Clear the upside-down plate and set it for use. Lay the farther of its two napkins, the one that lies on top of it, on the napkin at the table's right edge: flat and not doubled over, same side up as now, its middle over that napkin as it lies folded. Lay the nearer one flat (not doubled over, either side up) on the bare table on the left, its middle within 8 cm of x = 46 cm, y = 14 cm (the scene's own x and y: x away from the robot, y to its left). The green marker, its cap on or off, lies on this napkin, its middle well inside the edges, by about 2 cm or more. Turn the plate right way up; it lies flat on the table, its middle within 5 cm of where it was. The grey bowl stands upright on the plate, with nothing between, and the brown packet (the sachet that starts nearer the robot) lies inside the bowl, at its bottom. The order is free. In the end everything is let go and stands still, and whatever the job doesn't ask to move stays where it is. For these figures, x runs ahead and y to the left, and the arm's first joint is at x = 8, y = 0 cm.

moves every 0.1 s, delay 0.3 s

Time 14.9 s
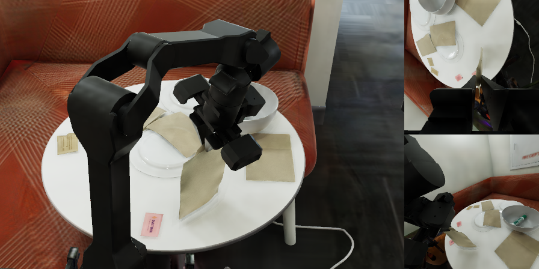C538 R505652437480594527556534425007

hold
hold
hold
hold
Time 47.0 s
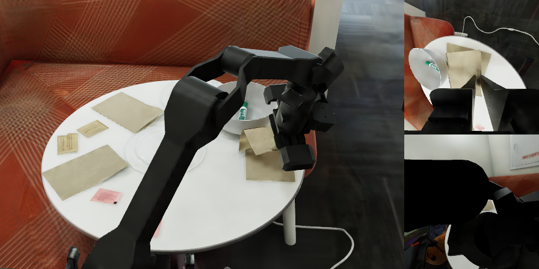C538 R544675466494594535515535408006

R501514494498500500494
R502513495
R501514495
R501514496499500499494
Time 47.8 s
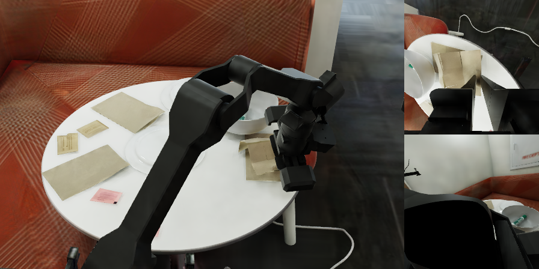C538 R544685461494595532515532407006

R500509499
R500508499
R501509498499500500494
R501510498
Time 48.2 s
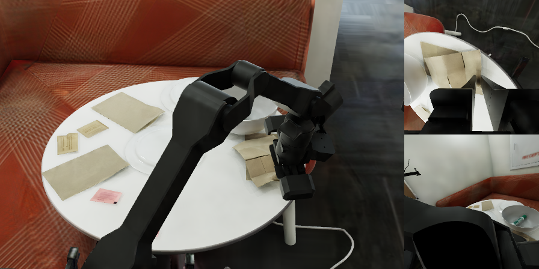C538 R545690460495595530515530406006

R501504499499500500529
R500500500499500499529
R500499500500500499524
R500499499
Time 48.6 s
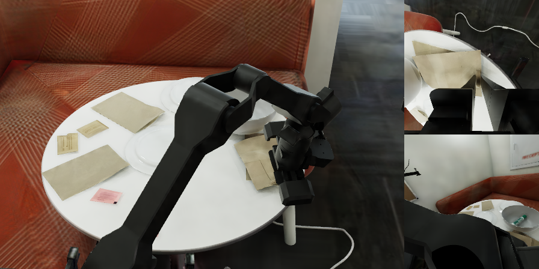C538 R545694460494596529515529406009

R500496500
R500493500
R499492500
R500492500
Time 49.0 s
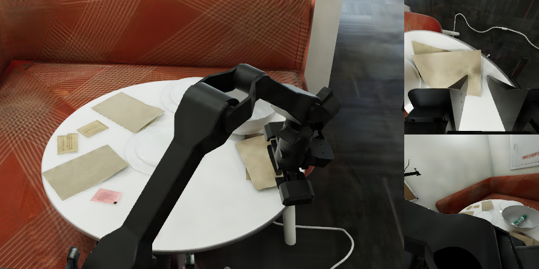C538 R545693460495596528515529405036

R500490500500500500540
R500486500500500500540
R500486500500500500536
R500486500500500500514
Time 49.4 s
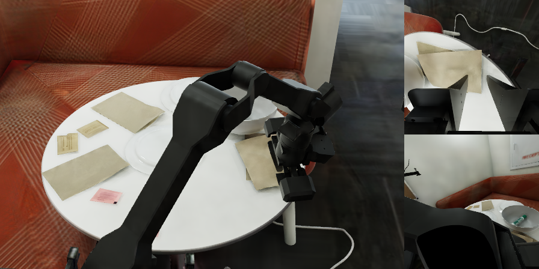C538 R545690460495596528515529405043

R500491500
R500497500
hold
hold
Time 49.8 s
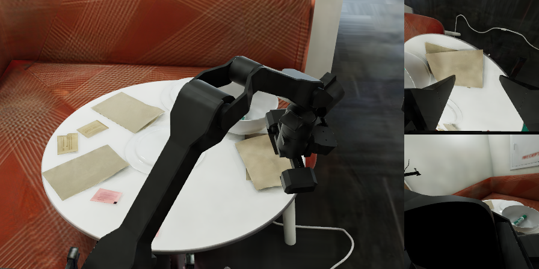C538 R545685460495596528515528405086

R493501503499500500500
R476502514496499501500
R454503524493498502500
R434504531490497501500
R420505531488497500500
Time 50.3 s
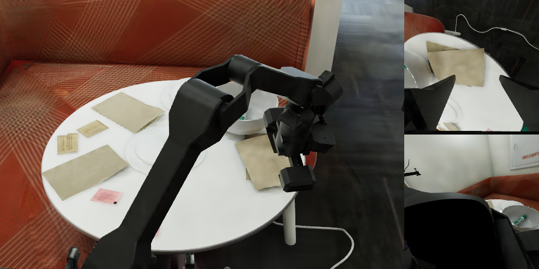C538 R543685461495596527516528405086

R413505526487497499500
R415504518488497497500
R425502511491497496500
R441501505493497495500
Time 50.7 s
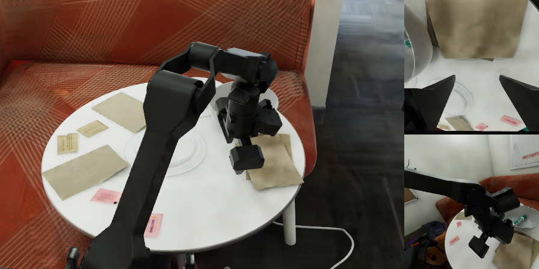C538 R515686472493599513520514403086

R464501501495499497500
R486501500
hold
hold
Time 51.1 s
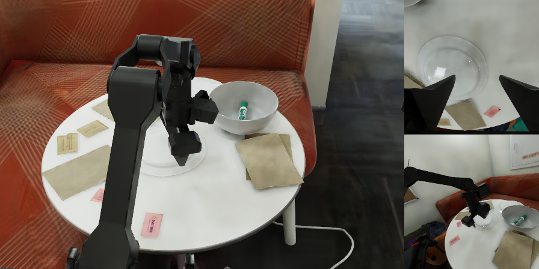C538 R487687476499600501525501403086

hold
hold
hold
R500505501
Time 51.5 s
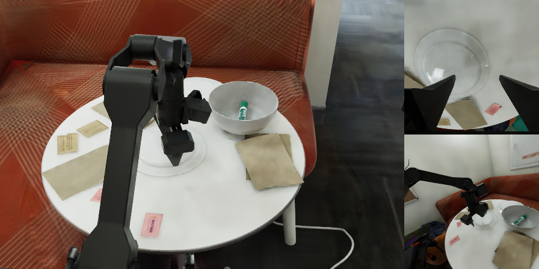C538 R486687476500600499524499403086

R500511501
R501514501
R501513500
R500512500
R500512500
R500507500
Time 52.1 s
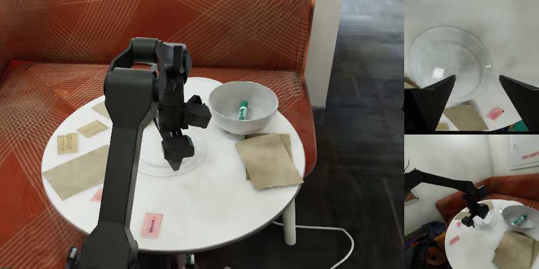C538 R486691476500600499524499403086

R500503500
R503503494
R507503488
R508503486
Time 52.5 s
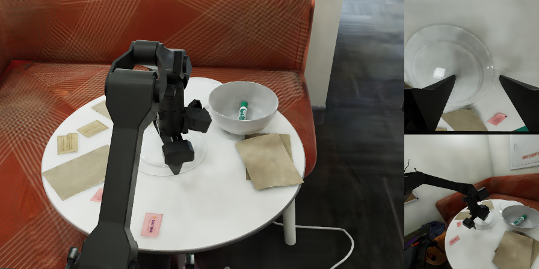C538 R486694477500600500524500403086

R508503485
R507502486
R508503486
R508503485
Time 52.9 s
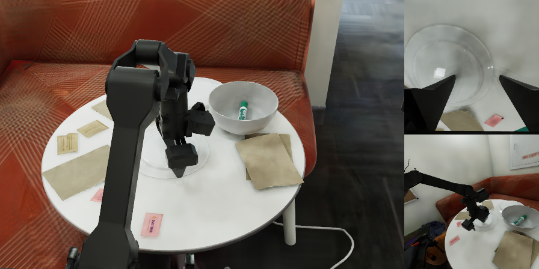C538 R488694474500600501524502403086

R508502485
R508502485499500499500
R508503485
R508503485
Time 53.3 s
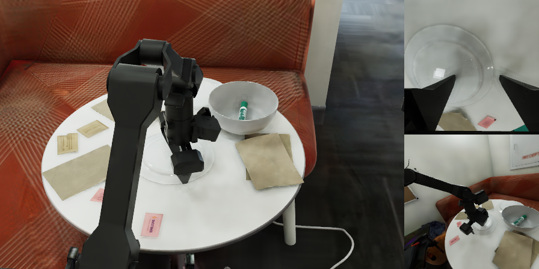C538 R491694469500600502524502403086

R508503484
R508502485
R507502485
R508503485
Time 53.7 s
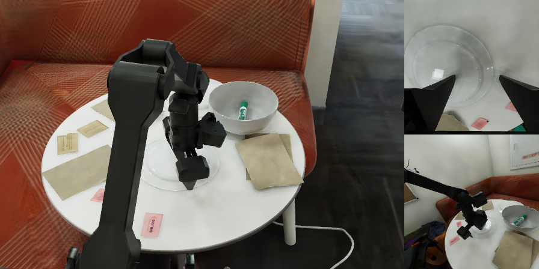C538 R494694464500600502524502403086

R508503484
R508502485
R507503485
R506503485
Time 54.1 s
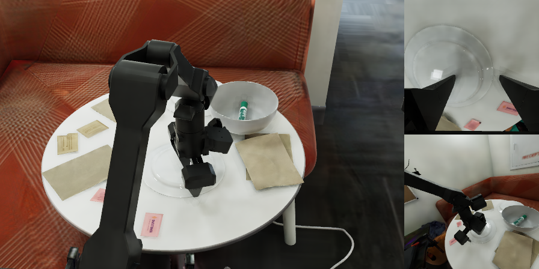C538 R497694459500600502524502403086

R508502485
R508502484
R507503484
R507503485
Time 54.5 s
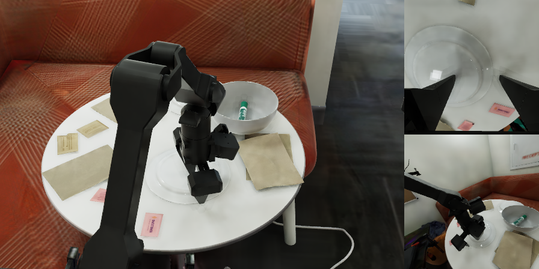C538 R500694454500600502524502403086

R507502485
R507502484
R508502485
R508502485
